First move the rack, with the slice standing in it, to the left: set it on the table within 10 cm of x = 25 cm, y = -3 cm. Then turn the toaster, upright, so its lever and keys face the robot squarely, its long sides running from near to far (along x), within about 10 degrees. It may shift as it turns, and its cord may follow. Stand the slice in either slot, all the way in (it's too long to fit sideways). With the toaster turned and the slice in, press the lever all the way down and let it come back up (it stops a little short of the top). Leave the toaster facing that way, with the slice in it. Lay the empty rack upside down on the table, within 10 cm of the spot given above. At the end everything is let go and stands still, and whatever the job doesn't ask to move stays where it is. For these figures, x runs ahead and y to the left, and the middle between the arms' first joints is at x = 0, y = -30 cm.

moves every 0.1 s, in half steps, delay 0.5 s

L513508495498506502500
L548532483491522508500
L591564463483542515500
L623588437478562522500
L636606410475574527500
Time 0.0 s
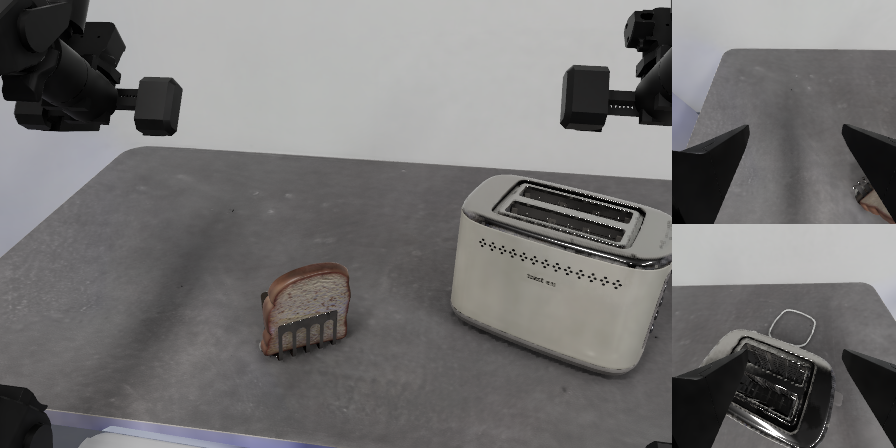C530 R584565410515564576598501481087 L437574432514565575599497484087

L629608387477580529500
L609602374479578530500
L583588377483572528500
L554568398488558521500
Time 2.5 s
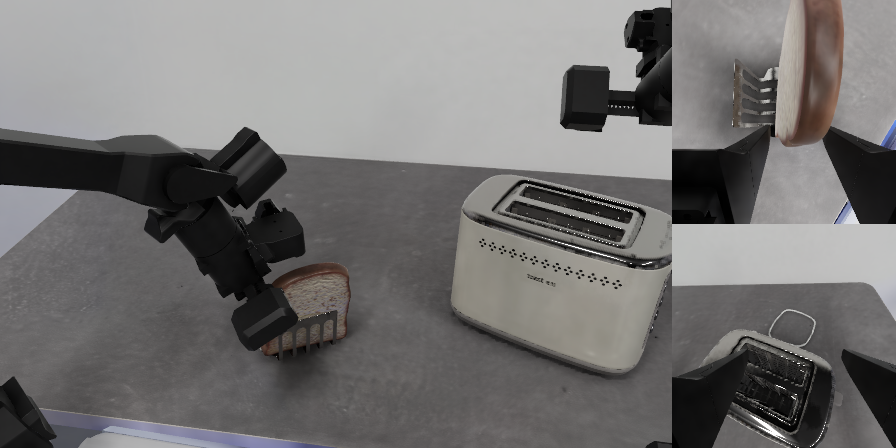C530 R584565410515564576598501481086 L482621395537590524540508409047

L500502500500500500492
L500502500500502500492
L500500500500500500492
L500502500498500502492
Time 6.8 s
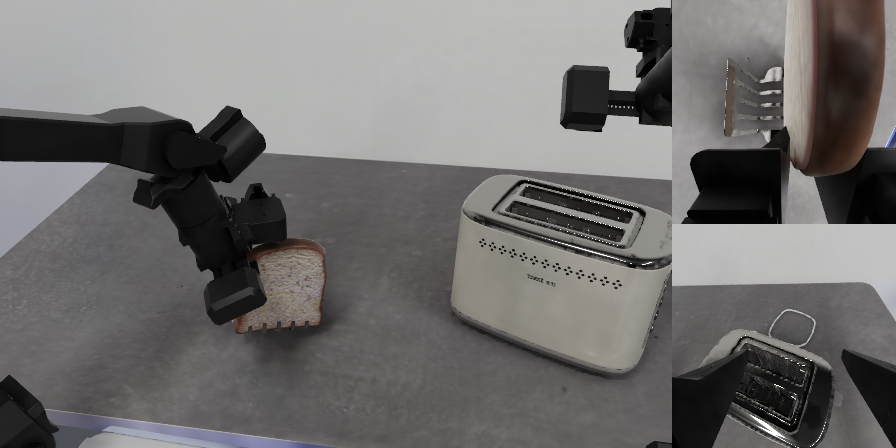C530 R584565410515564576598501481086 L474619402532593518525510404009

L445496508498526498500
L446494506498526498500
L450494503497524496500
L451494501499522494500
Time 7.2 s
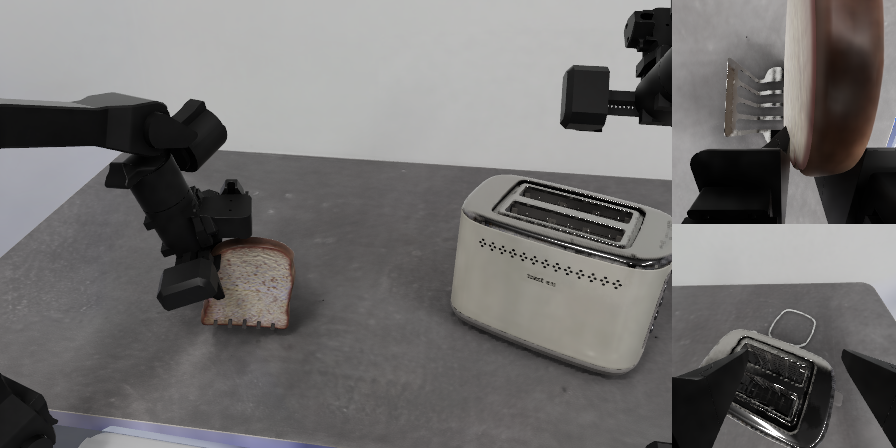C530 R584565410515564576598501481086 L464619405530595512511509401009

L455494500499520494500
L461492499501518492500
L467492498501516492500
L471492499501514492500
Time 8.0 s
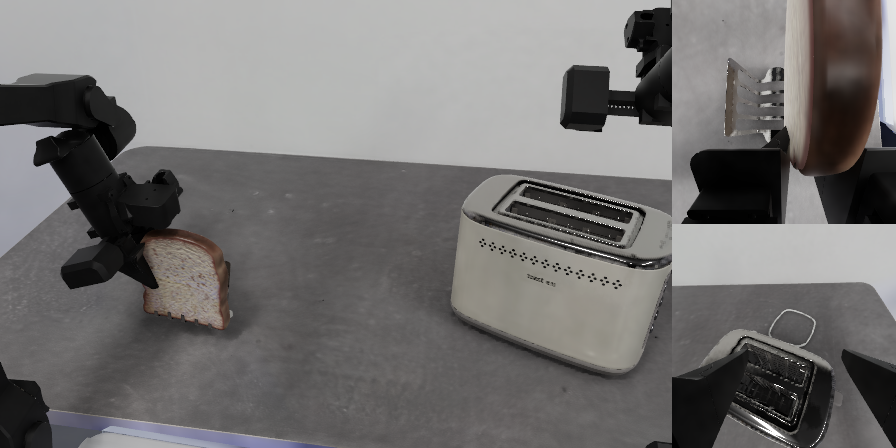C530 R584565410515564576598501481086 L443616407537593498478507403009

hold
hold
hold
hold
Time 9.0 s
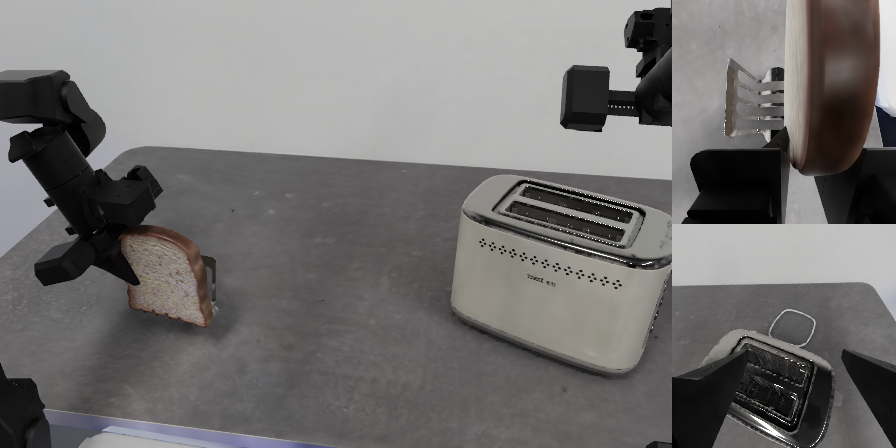C530 R584565410515564576598501481086 L438615407541591497471509405009

L500524500
L500518500
L500512502
L500508500500500500532
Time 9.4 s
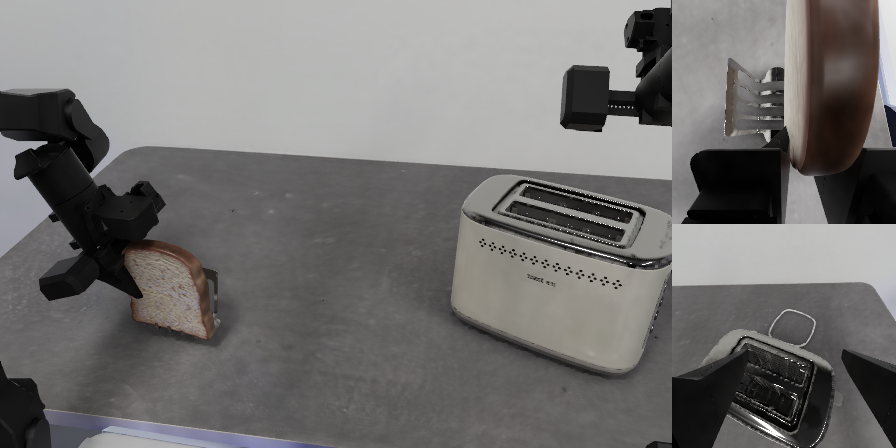C530 R584565410515564576598501481086 L438621407541591497471509405009

L498504500498500500532
L500502498498500500520
hold
hold
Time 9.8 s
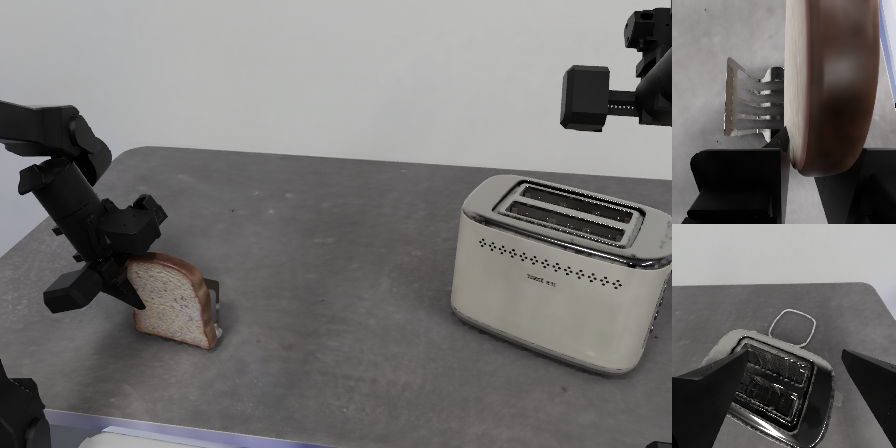C530 R584565410515564576598501481086 L438625407541591497471510405009

hold
hold
hold
L492492501500500500540
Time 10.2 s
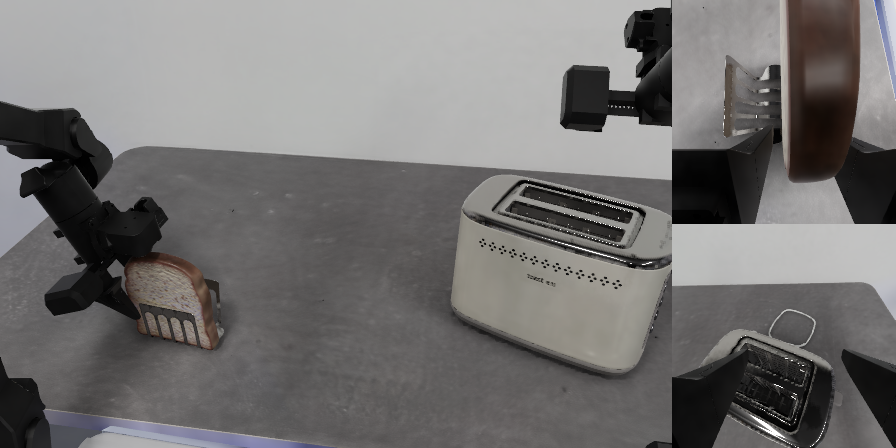C530 R584565410515564576598501481086 L438626407542591496471509405041

L482482503500500500540
L478476504500500500532
L480476504500500500511
L482478503
L481478506
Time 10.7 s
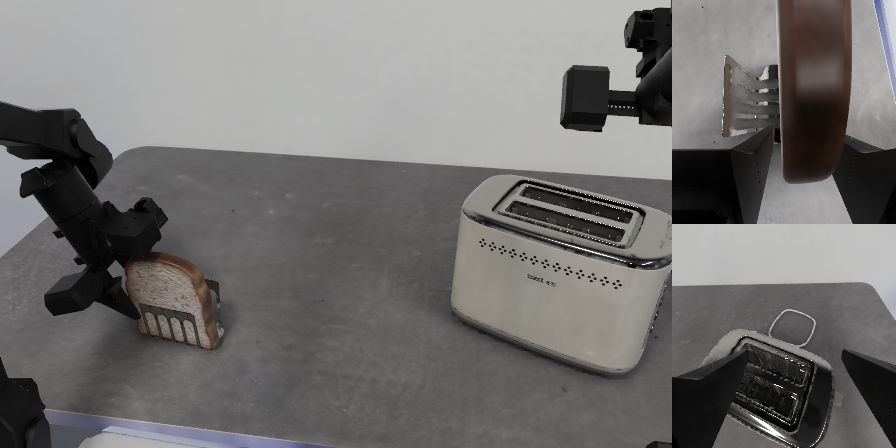C530 R584565410515564576598501481086 L438626407541591496472509405047

L484482503
L492492503
hold
hold
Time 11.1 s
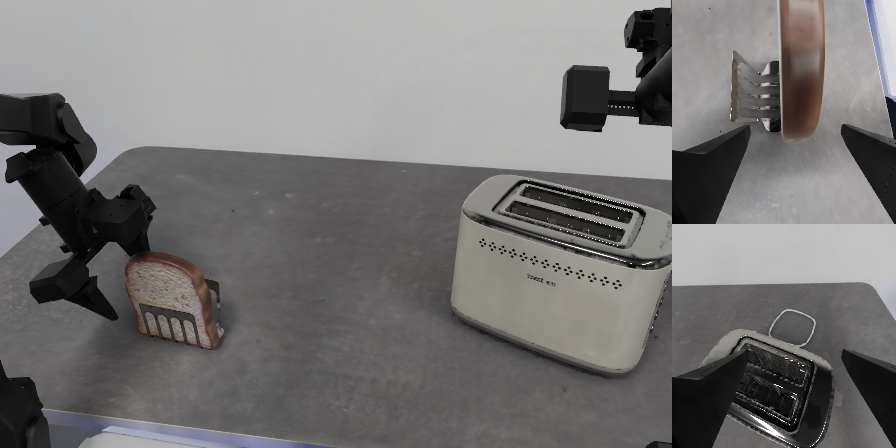C530 R584565410515564576598501481086 L435622407542591496472509404085

hold
hold
L491494496507500503500
L469480485521500506500
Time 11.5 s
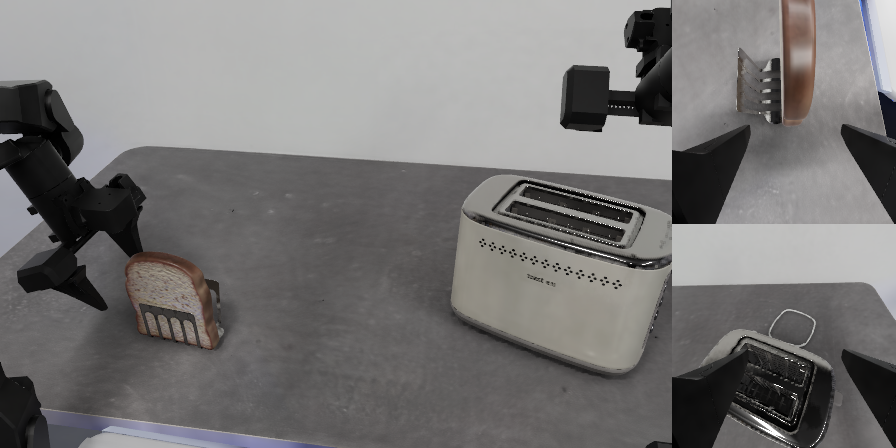C530 R584565410514564576598501481086 L432619408542591496472509404085

L446466471537500512500
L433462457546500518500
L434466451547500522500
L447476457539498523500
L468486471526500518500
L488496488509500506500
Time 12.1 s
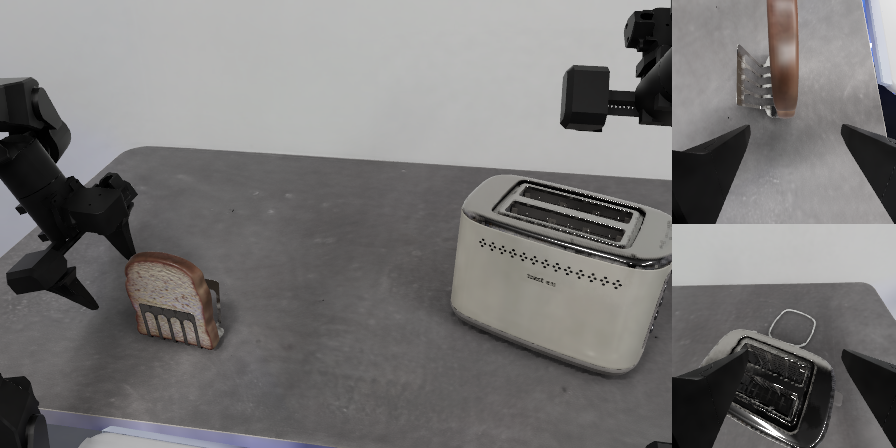C530 R584565410514564576598501481086 L430617407540592502472514405085

L497500496
hold
hold
hold
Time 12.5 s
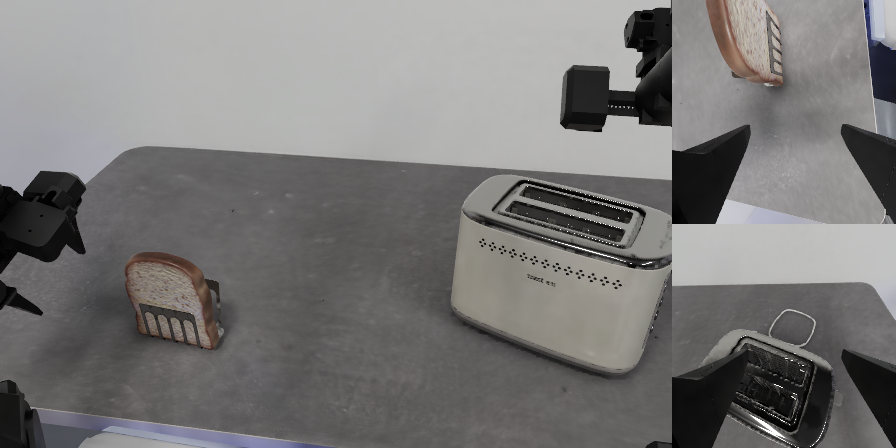C530 R584565410514564576598501481086 L417611399527591530468538413085

R500502500498498498500
R498506502493492497500
R497514505488486492500
R493520507484478489500
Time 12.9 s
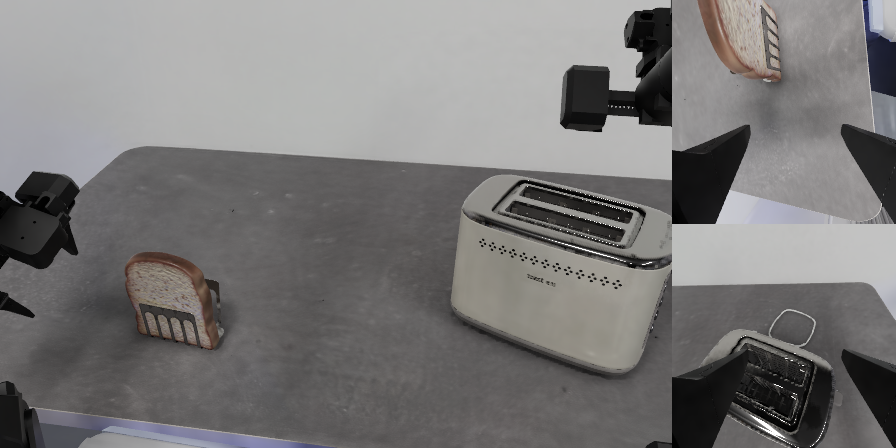C530 R584565410514564576598501481086 L415610397525591534466541415085

R493526507477470486500
R489530508475462486500
R489532506473458485500
R489534506473454487500
R489534504473452489500
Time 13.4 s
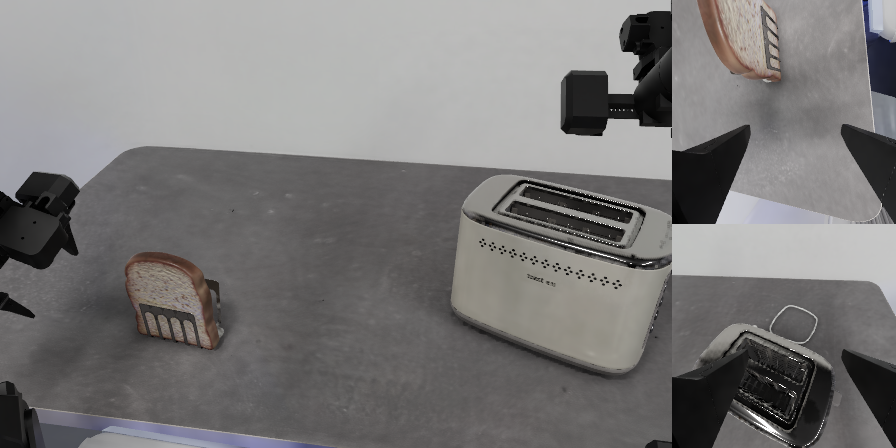C530 R584567410512567573599497487086 L415610397525591534467541415085

R486534503476448492500
R486534501479448496500
R486530501482448499500
R488526500484450501500
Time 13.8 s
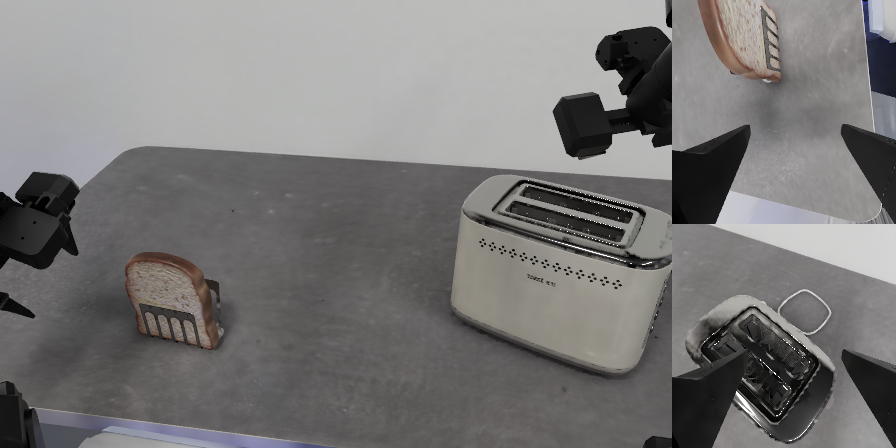C530 R582572412502577564599488511086 L415610397525591534467541415085

R487522498486454503500
R489518498491458504500
R491514498493466505500
R492510499495472507500
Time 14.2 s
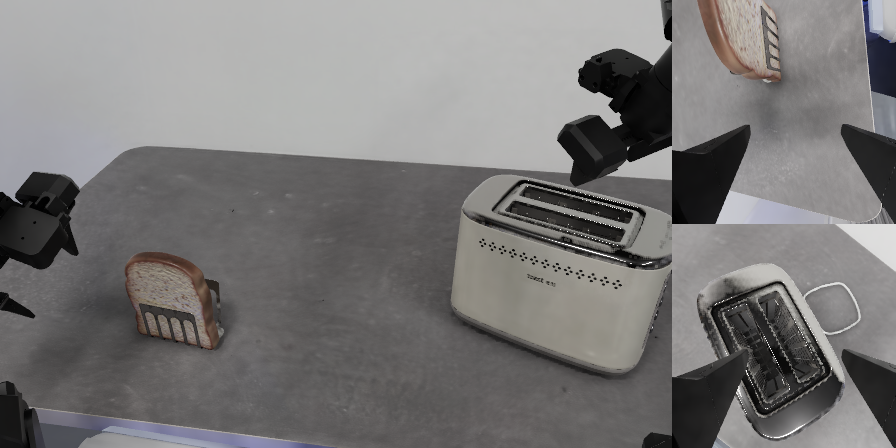C530 R580580413485588546586488550086 L416610397525591534467541415085

R496506499497480505500
R496504501498486502500
hold
hold
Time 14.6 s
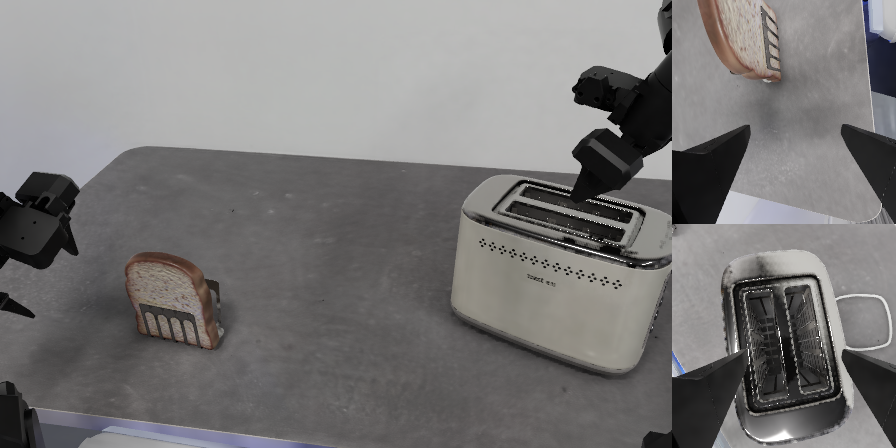C530 R577584413471591531567496574086 L415610397525591534467541415085

hold
hold
hold
R500504500500500500488
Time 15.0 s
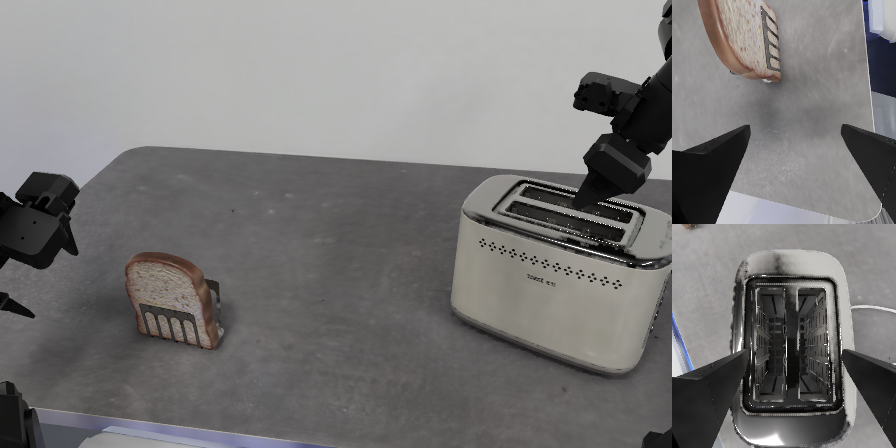C530 R577586413465590525557499582086 L416610397525591534467541415085

R496510501500502500488
R494514503500500500486
R494514503500500500491
R494512503502500500483
R494514501500500502494
R494516501500500500481
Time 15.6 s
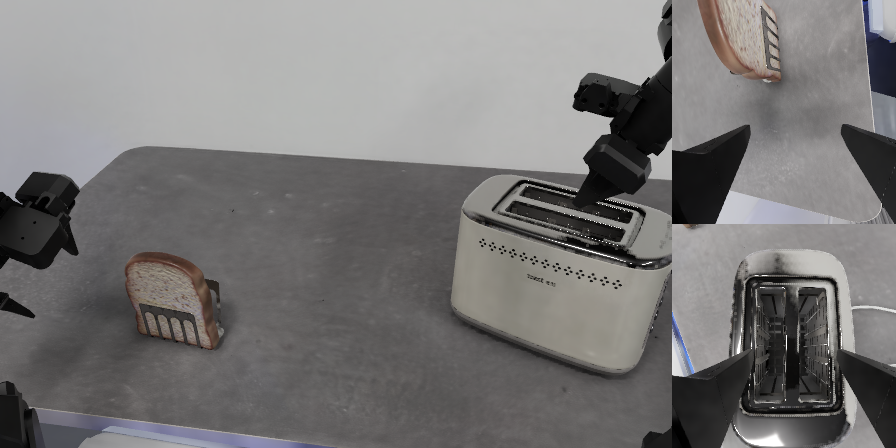C530 R577586413465590525556499583077 L416610397525591534467541415085

R494516503500500500494
R492520503500500500493
R494520503500500500508
R494520503
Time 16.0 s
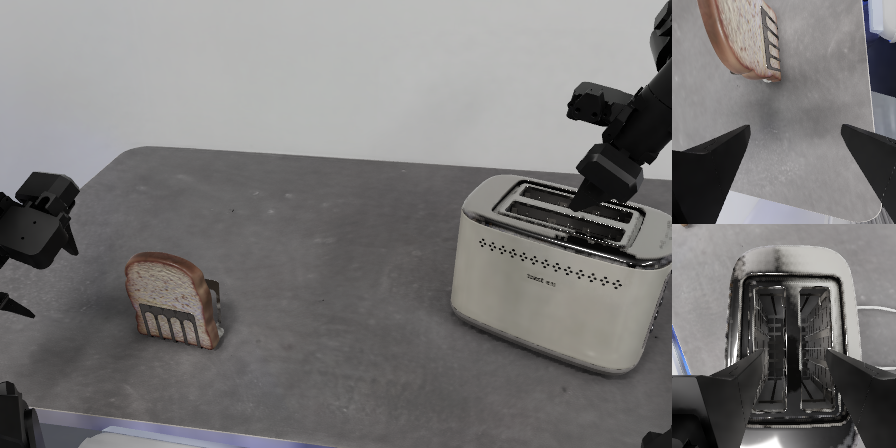C530 R575589413465590525557499582050 L416610397525591534467541415085

R496518503
R496516503
R496514503
R496514503
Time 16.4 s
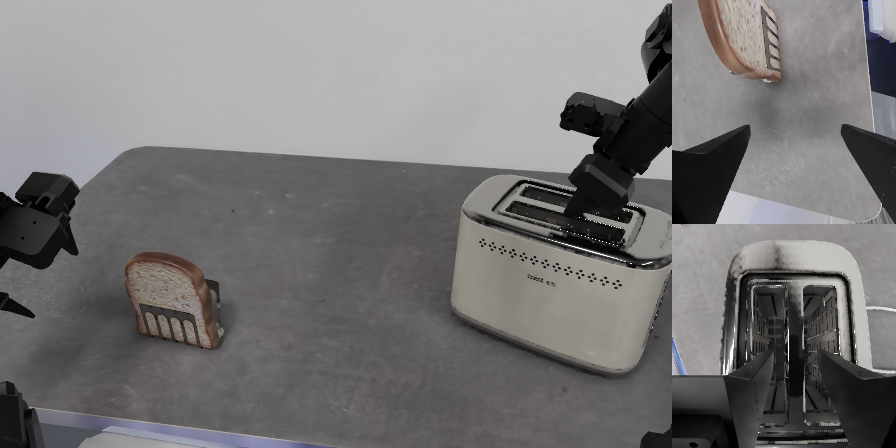C530 R574592414464590525557500582040 L416610397525591534467541415085

R496512501
R498510500
R498506502
R498506502
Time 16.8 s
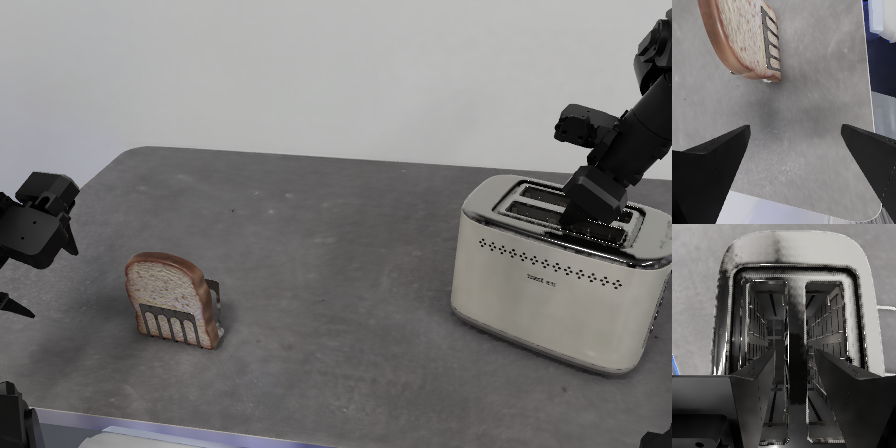C530 R573596415464590525557500582036 L416610397525591534467541415085

R498508500
R500506500500500500464
R500502500500500500464
R500500500500500500479
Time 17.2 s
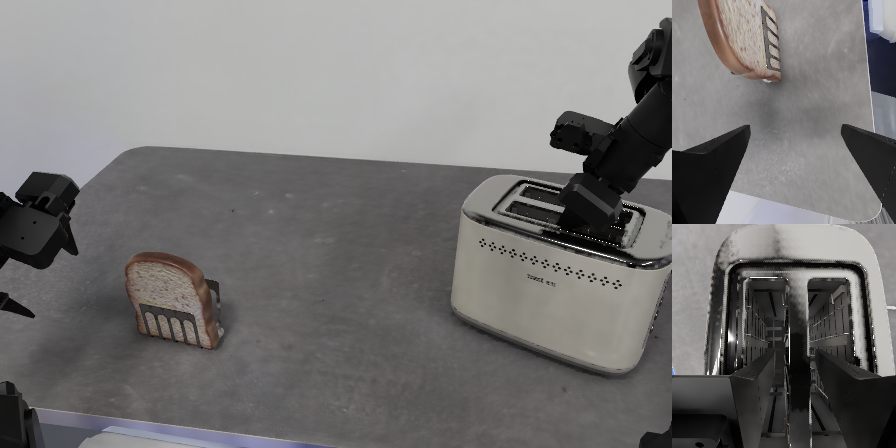C530 R573598415464590525557500582036 L416610397525591534467541415085

R500500500500500500485
R500500500500500500485
R500500500500500500485
R500492500500502500490
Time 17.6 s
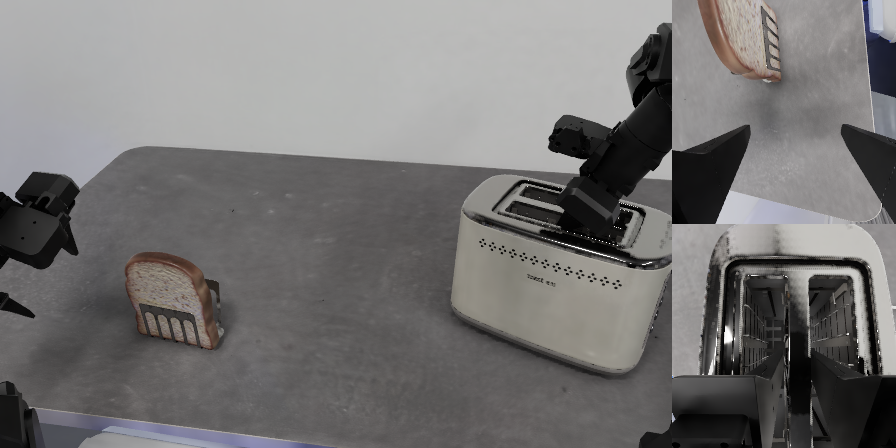C530 R573599415464590525557500582019 L416610397525591534467541415085

R500484500500504500490
R500480502500506500490
R500478502
R498482502
R498486502
R498490502
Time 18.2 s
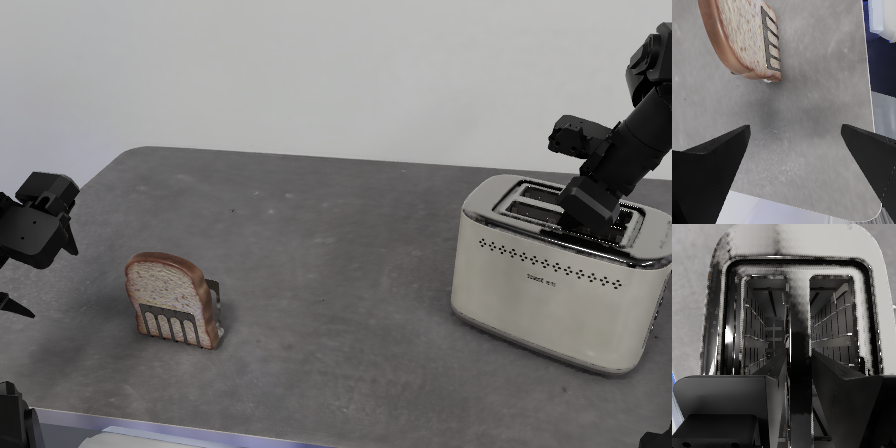C530 R573599415465590524557500582016 L416610397525591534467541415085

R498490502
R498492502
R498492502
R498492502
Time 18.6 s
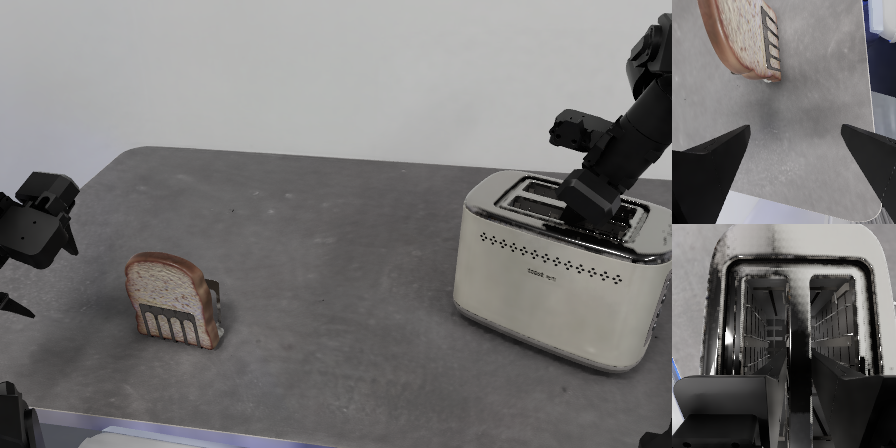C530 R573597415466591524560501580016 L416610397525591534467541415085

R500494502
hold
hold
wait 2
R492500503502518500490
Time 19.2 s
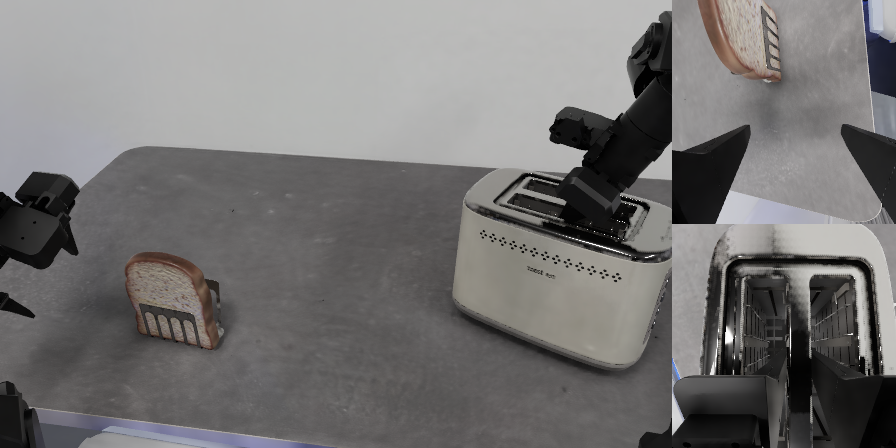C530 R573597415465591525560501580016 L416610397525591534467541415085

R489500508500534500490
R485500509500542502490
R488498510500542502490
R490500510500542502490
R490500510500542500490
R490500510500542500490
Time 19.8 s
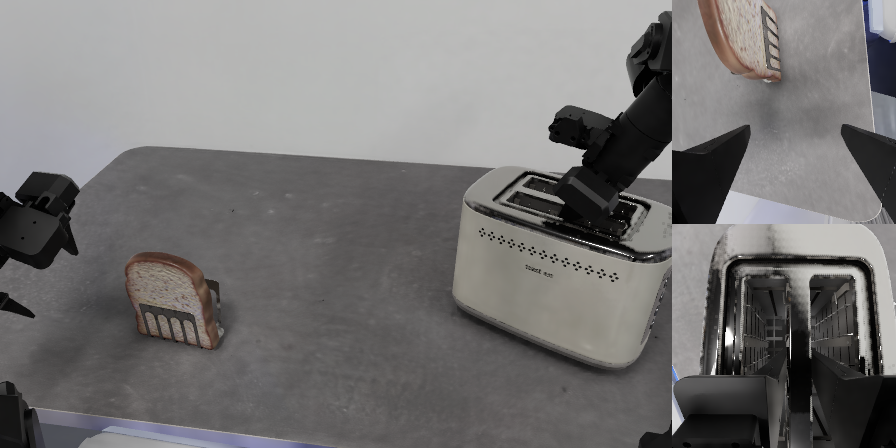C530 R572596415468590528565500576016 L416610397525591534467541415085

R490498510500542500490
R490500510500542502490
R490500510500542502490
R488498510502542500490
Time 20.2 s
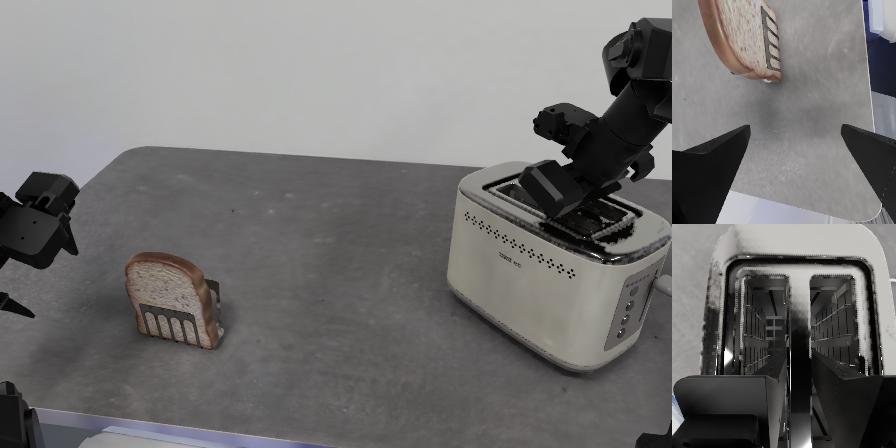C530 R569596417476590536584501554016 L416610397525591534467541415085

R488498510502542500490
R490498510500540500490
R490498510500540500490
R486500515500532500490
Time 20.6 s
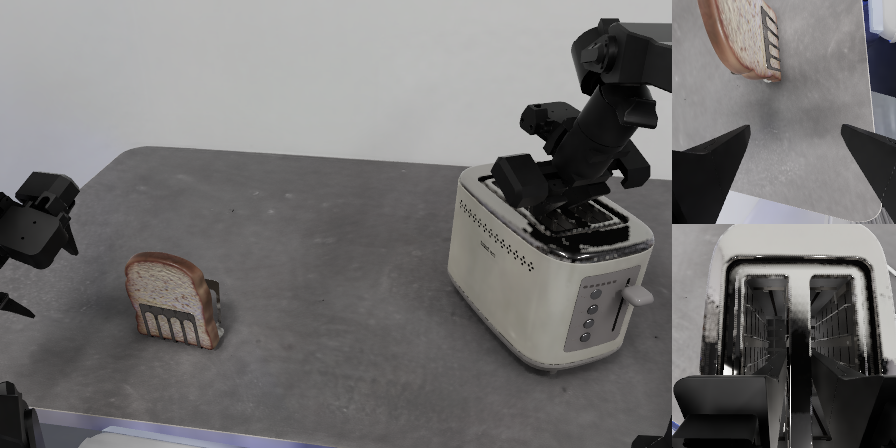C530 R566597418487591540596501528016 L416610397525591534467541415085

R483502517502526500490
R479504516502520500490
R488508510502512498490
R497514507
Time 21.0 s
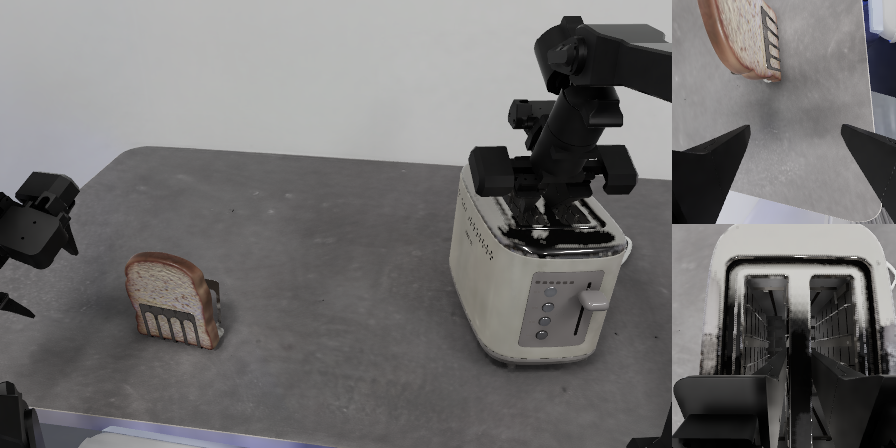C530 R563597420497590542600501505016 L416610397525591534467541415085

R503514504
R505510503
R502504502500500500522
R502504502500500500522
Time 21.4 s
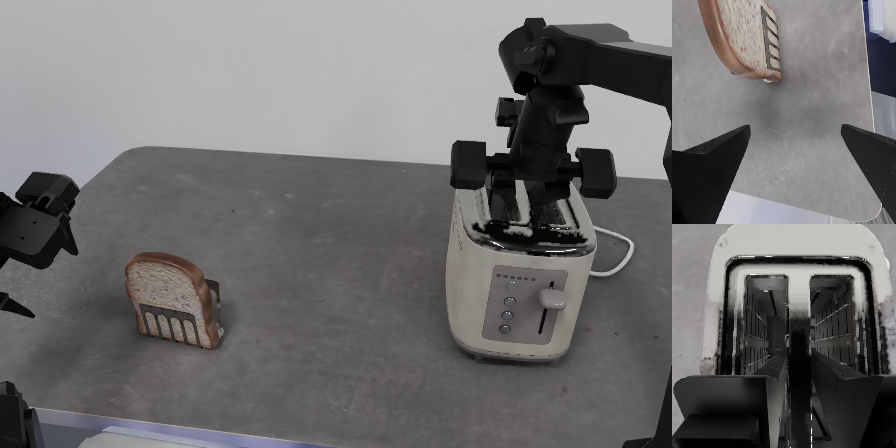C530 R559598422505591542599501485016 L416610397525591534467541415085

R503504504500500498520
R502508500
R504510497
R504512497
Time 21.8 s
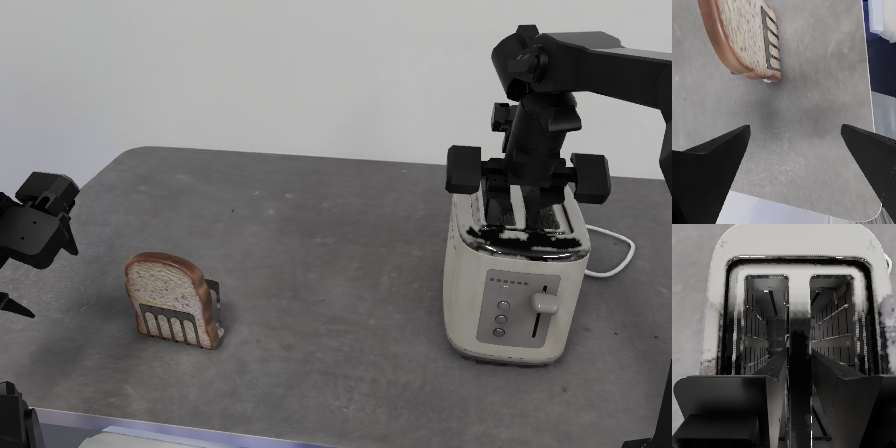C530 R558599423506590542599501484016 L416610397525591534467541415085

R502508498
R502506500
R499490496500500500513
R498478490500500500513
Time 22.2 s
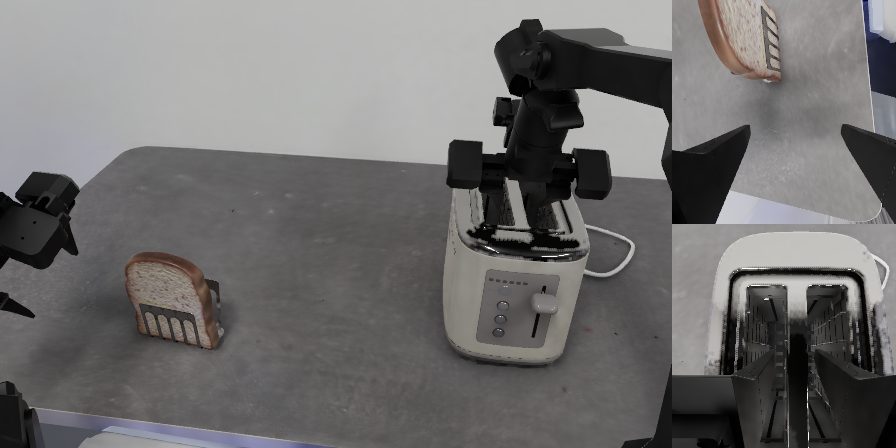C530 R559598424506589545599502484036 L416610397525591534467541415085

R498472488500500500505
R500470490
R498472490
R498470490
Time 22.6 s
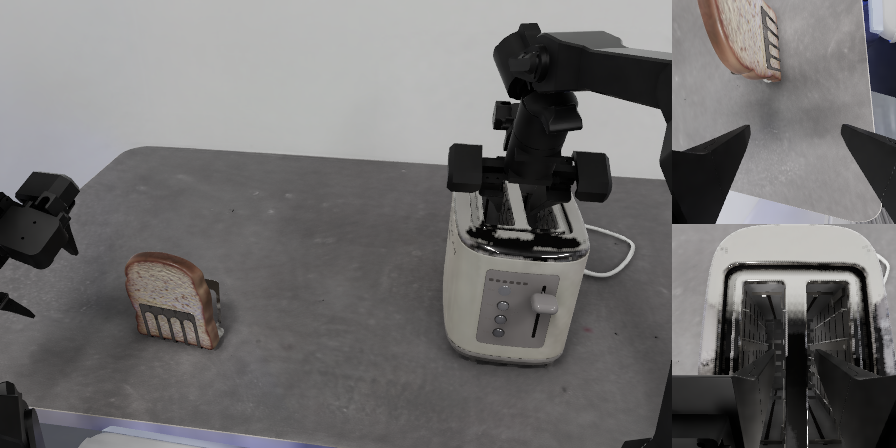C530 R559599423506590543599501484040 L416610397525591534467541415085

R498470490
R498472490
R501478492500500500513
R499484494500500500513
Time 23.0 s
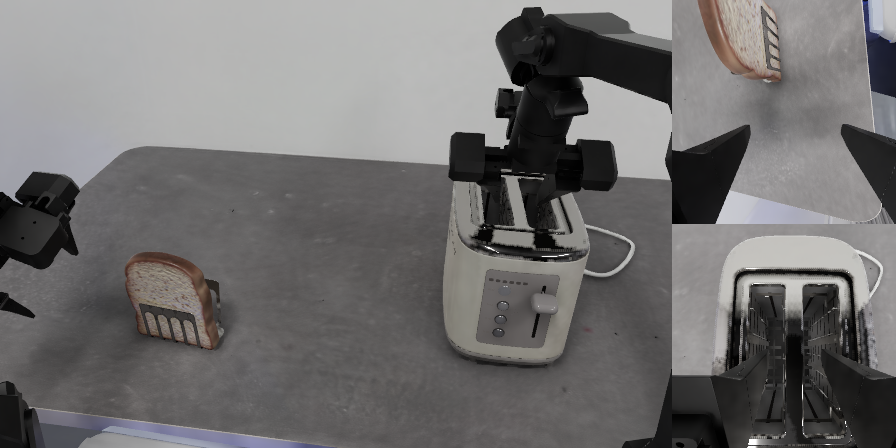C530 R559594421506590543599501484048 L416610397525591534467541415085

R499490496
hold
hold
hold
